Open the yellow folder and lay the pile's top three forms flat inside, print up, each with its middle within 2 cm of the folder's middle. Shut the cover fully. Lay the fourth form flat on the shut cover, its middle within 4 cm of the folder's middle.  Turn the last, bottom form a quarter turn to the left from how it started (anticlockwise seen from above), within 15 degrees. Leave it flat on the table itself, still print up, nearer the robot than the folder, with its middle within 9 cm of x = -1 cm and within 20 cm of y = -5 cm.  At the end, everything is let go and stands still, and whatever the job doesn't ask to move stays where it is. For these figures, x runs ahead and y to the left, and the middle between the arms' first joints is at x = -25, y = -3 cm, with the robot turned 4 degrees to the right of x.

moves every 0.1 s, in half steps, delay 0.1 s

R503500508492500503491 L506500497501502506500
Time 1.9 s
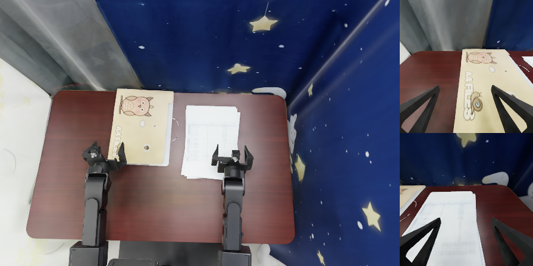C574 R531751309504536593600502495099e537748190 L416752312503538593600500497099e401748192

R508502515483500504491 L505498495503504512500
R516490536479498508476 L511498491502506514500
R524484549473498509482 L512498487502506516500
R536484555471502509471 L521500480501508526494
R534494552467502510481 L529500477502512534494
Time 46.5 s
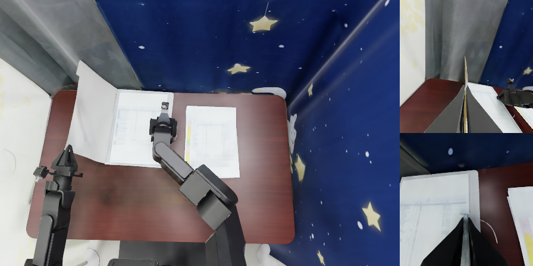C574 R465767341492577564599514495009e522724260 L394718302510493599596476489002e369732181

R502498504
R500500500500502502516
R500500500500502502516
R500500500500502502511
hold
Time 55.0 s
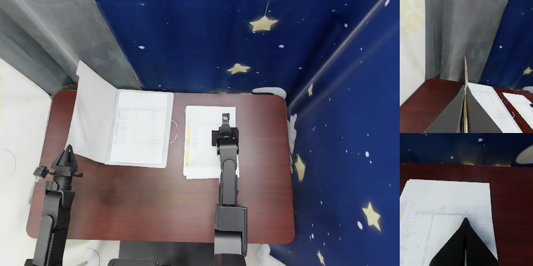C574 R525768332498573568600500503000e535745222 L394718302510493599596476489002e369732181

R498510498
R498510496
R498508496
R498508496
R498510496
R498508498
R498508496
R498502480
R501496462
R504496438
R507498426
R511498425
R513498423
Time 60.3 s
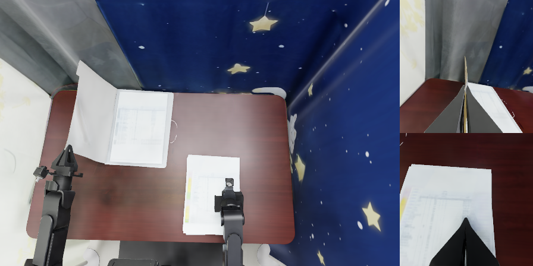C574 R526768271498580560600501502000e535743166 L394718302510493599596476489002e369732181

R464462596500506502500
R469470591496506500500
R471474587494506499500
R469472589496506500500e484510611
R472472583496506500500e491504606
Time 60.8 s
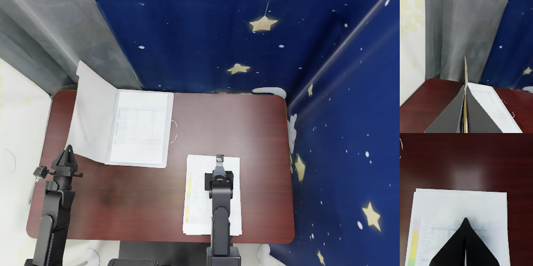C574 R517767288500587550600501498000e528749189 L394718302510493599596476489002e369732181

R477472574496502498500
R486472565498504498500
R483472556502504500500
R486472549504504500500
R496470536506504499500e513494540
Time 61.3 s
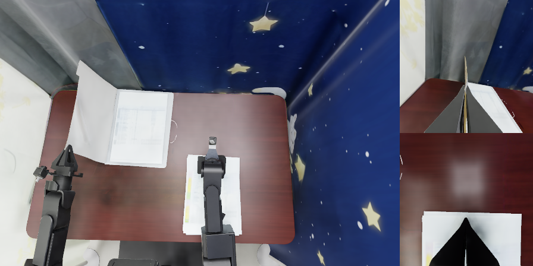C574 R512767299501591541600501496000e526749205 L394718302510493599596476489002e369732181

R500472532508502499500e520494535
R506476533508500497500
R508480533506502499500
R504478535508502499500
R502482532508502501500
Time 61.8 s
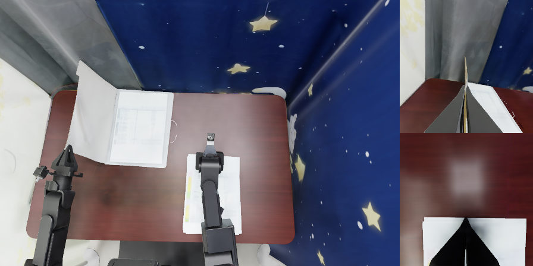C574 R511769303502592540600500495000e527748210 L394718302510493599596476489002e369732181

R503486529506502501500e515494526
R501486524e519494525
R504486521
R506486515
R506486515
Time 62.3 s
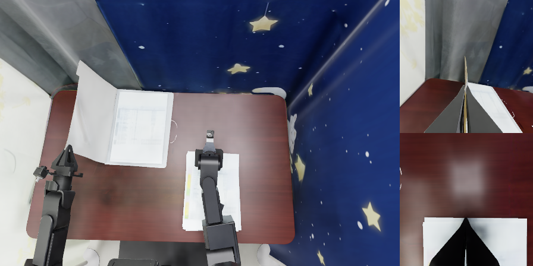C574 R510769305502591540600500495000e529748213 L394718302510493599596476489002e369732181

R506486515
R506486515
R506486515
R506486515
R506486515
R506486515
R506486515
R506486515
R506486515
R506486515
R515466512506502501506
R525446509506502501506
R555446515512500501510
R578450524518500502509
R580454524518506500506
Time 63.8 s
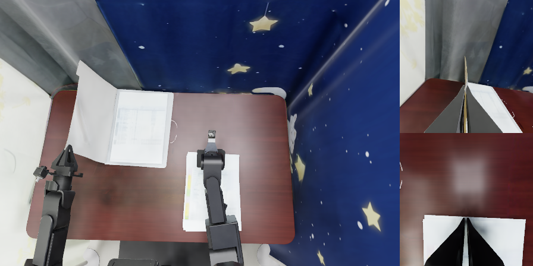C574 R513768304499592538600502498006e533747213 L394718302510493599596476489002e369732181

R574458523518504500510
R564458522518500504509
R569462516516502500505
R567466514514504500509e553486494
R547470512512502501509e545486495
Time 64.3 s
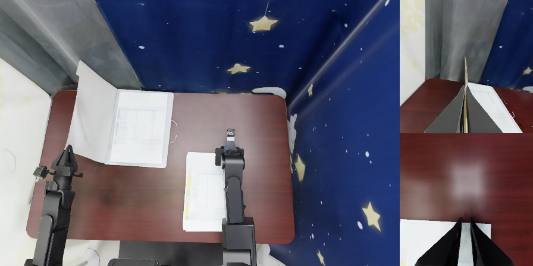C574 R528766307496590544600505498018e543745211 L394718302510493599596476489002e369732181

R549472510512502497506
R535474510512500501500
R529476508510502501500
R529476508508504499500
R523482509508502499500e524490499
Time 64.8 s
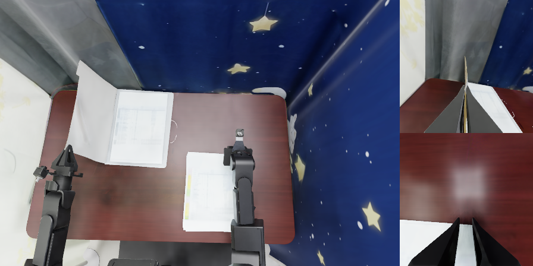C574 R535765308495588547600506499025e550743210 L394718302510493599596476489002e369732181

R519488508508502499500e524490499
R522494505504502497500
R511496505
R505490507506500501500
R505484507506500499500
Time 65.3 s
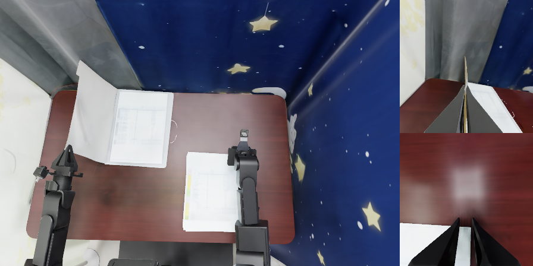C574 R538767308496588548600507497025e554742209 L394718302510493599596476489002e369732181

R507480507506500499500
R507478509506500499500
R507476509508500499500
R505476509508500499500
R503478506506500499500
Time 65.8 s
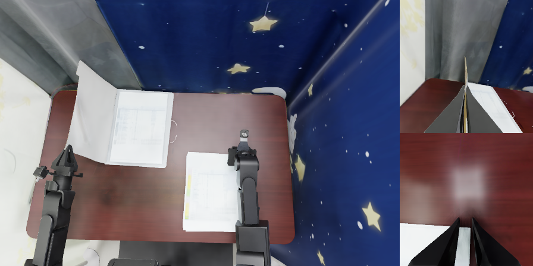C574 R539768308496588548600506498025e554742209 L394718302510493599596476489002e369732181

R499482506
R499484506
R502488504
R502492504
R502494504
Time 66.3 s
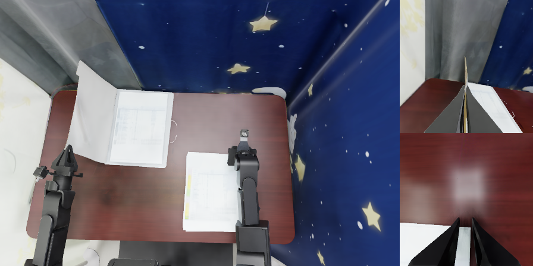C574 R539766308495587549600506498025e554742209 L394718302510493599596476489002e369732181

R502496502
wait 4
R504506498
R507514495
R507514493
R505522489
R504526486
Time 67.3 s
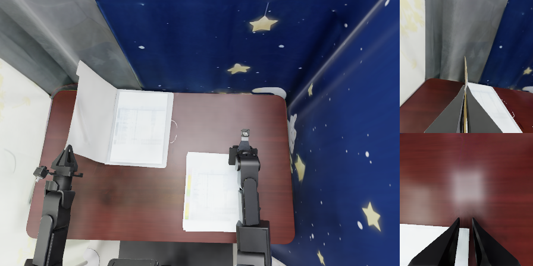C574 R539765309496586552600506498025e554742209 L394718302510493599596476489002e369732181

R502530486
R501530488
R503530488494500501500e513496494
R501532488494500501500e513496494
R504534486492500499500
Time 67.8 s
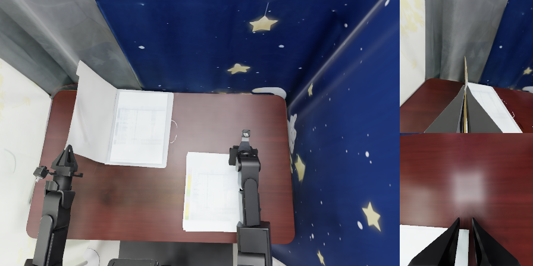C574 R540766309496585553600506498025e555742208 L394718302510493599596476489002e369732181

R494536485492500501500
R492534485492500501500
R492530485494498501500
R492528487494498501500
R492528485492498501500
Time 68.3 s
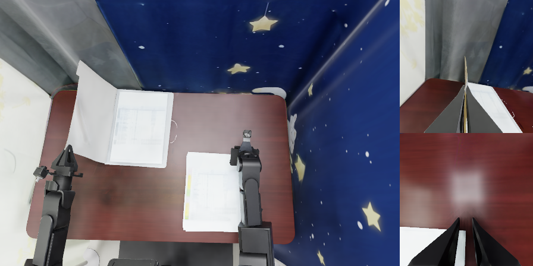C574 R541767309497585553600506497025e556741208 L394718302510493599596476489002e369732181

R492528487492500501500
R493522489
R495512495
R495508495
R497508496
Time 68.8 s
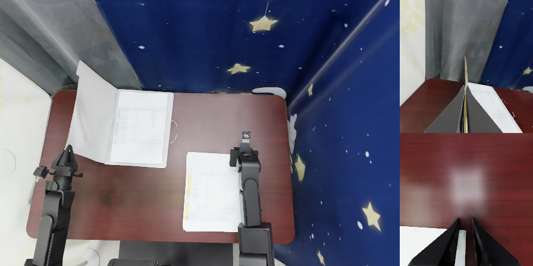C574 R541769308496586551600506497025e556741207 L394718302510493599596476489002e369732181

R495508495
R495508495
R495508495
R495508495
R495508495
R495508495
R495508495
R495508495
R497504496
R497500496498498502500
R497500490
R498500482
R499500476
R501500474
R503500474
R505500472
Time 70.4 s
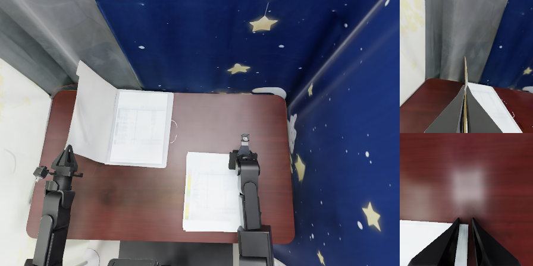C574 R539769305495586551600506498025e556742204 L394718302510493599596476489002e369732181

R507500473
R509500473e517494474
R510502481e518492482
R512500481
R508502481
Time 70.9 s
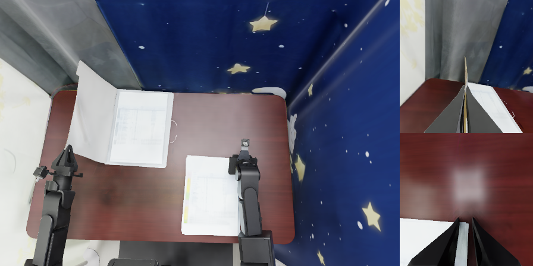C574 R539769301495586551600507498025e557742200 L394718302510493599596476489002e369732181

R508500481
R508502481
R509500479
R511502479
R512502485
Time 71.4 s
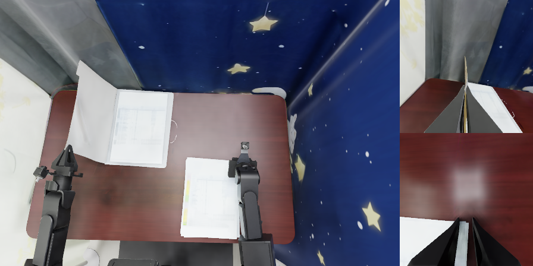C574 R539769298495586551600507499025e558741198 L394718302510493599596476489002e369732181

R513502492
R513502492
R513502494
R509502493
R508502497
R506502497
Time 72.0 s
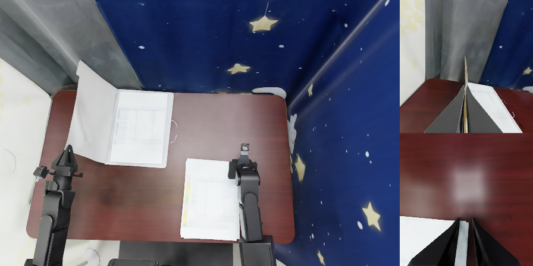C574 R539769297495586551600507499025e558741197 L394718302510493599596476489002e369732181

R508502497
R506502497e510494497
R506502497
R504502498
hold
R496500503
R496502502
R496500502
R496500503
R496500502
R496500502
R496500502
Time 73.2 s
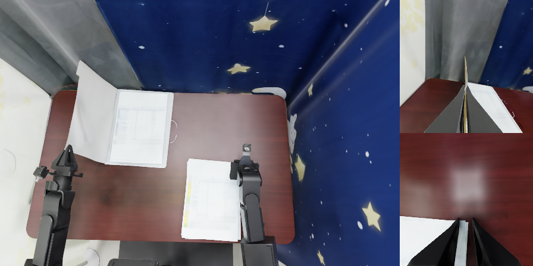C574 R541769296495586550600507498025e560740196 L394718302510493599596476489002e369732181

R496500502
R496500503501500506500
R498500504501500510500
R501500494501500506500
R501500488
R502500482
R501500476
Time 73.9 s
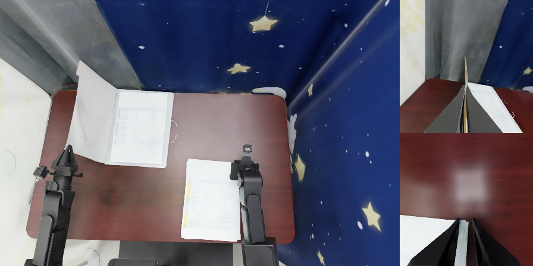C574 R540769296492585551599510498025e560740195 L394718302510493599596476489002e369732181

R500500482
R502500484
R502500484
R502500484
R500500482e514492488
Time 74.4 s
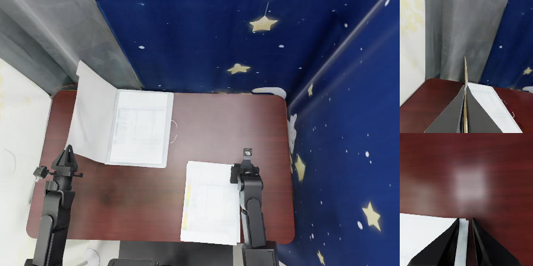C574 R540769293492585551599510498025e560740192 L394718302510493599596476489002e369732181

R502500482e514492486
R502500484
R497500492
R497500496
R497500496
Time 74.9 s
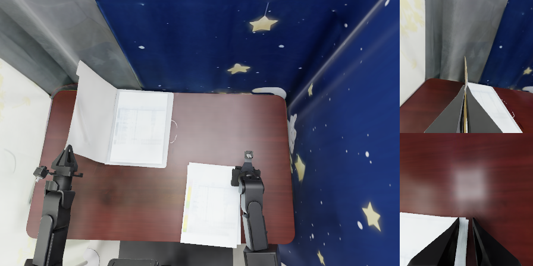C574 R541769290493586551599510498025e562739190 L394718302510493599596476489002e369732181

R497500496
R497500496
R496500498
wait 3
R498500500492500503500
R498500500483498504500
R499502508477496503500
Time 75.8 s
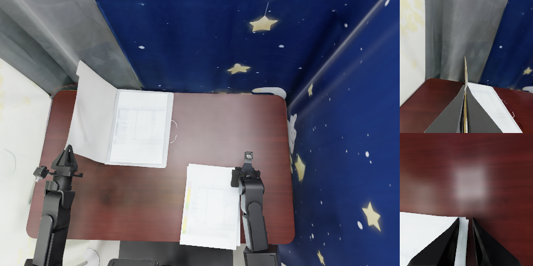C574 R540769289491588548599511498025e563739191 L394718302510493599596476489002e369732181

R502502514474496501500
R502502518476498501500e531482562
R504502521482498502500e537476557
R504504519490496497500
R504506517
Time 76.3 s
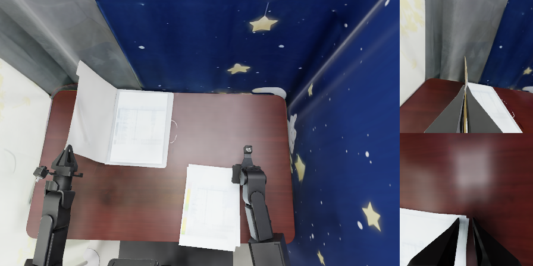C574 R540769288488595528599513499025e568736199 L394718302510493599596476489002e369732181

R504504515
R502500514e529478524
R503500508e538472519
R504500500
R504500497
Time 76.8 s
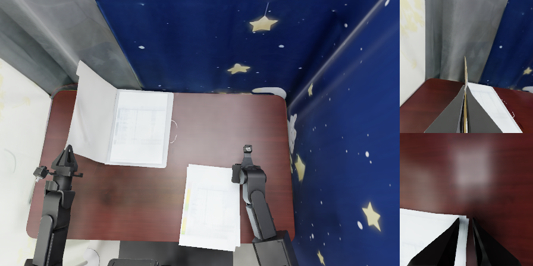C574 R540769288488595528599513498025e573732201 L394718302510493599596476489002e369732181

R503500490
R503500488e532476500
R502500484e536472500
R502500482
R499500490
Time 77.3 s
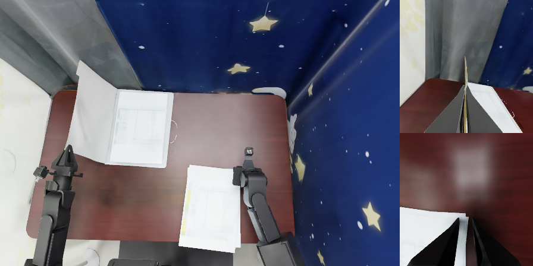C574 R541769285489595528599512497025e577729201 L394718302510493599596476489002e369732181

R495500493
R496500498e512490503
Re511490505
R496500500
R496500503
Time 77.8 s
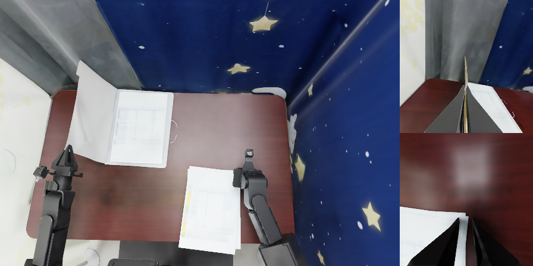C574 R541769284489595528599512497025e579727200 L394718302510493599596476489002e369732181

R496500503
R496500503
R496500503
R496500503
R496500503
R496500503
R496500503
R496500502
R496500502
R496502500502498498500
R494502497
R495502495504500498500e517484506
R495502495e521480507
R495502491
R494502497502498500500
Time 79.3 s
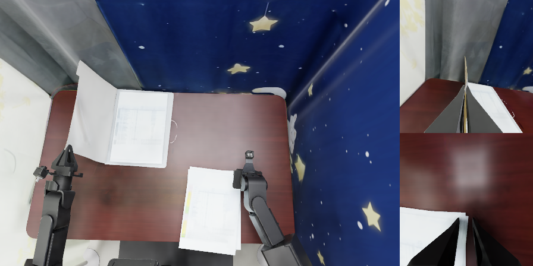C574 R541769283490595531599512497025e582725200 L394718302510493599596476489002e369732181

R493502495
R493502493
R493502493502498500500e512488501
R493502493e514486502
R493502491502496498500
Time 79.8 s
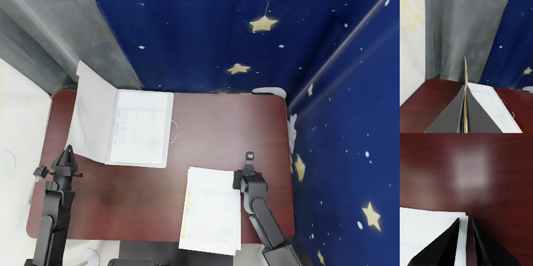C574 R541769283490594533599512497025e583724199 L394718302510493599596476489002e369732181

R493502493
R493502491
R493502491502498500500
R493502493
R493502491
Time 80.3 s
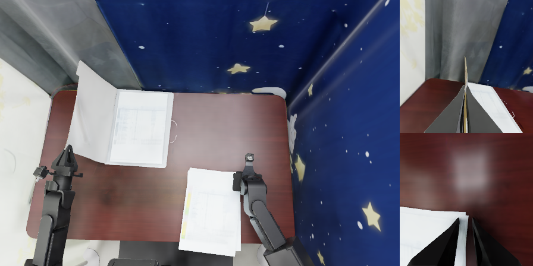C574 R541769282490593535599512497025e584723199 L394718302510493599596476489002e369732181

R495502491502498500500
R495502491
R497502492502500500500e507494495
R497502494e506494497
R497502492502498498500
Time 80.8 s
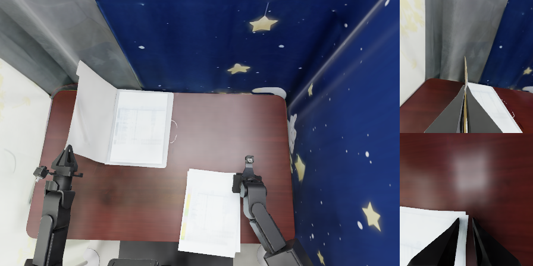C574 R541769281490592537599512497025e584723197 L394718302510493599596476489002e369732181

R497502492
R497502492502498498500
R497502492
R495502491502498500500
R497502492
